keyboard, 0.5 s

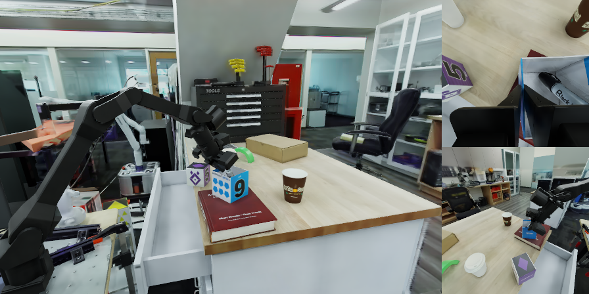R -5 290 728, 37 86 34, 67 1 -74, 1. Camera 414, -1 27 96, 100 3 0

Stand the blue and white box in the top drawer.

> a58 r27 s17 e2 j1 x1
